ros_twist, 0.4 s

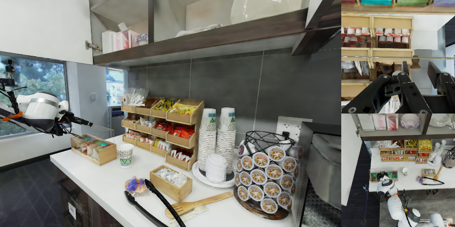R 605 518 212, 89 6 -46, -7 100 -1, 34. Camera 222 -412 435, 79 59 -16, 60 -80 2

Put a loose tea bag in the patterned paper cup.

twist: {linear: {x: 0.001, y: 0.001, z: 0.000}, angular: {x: 0.01, y: 0.00, z: 0.00}}
gripper: {position: 0.034}
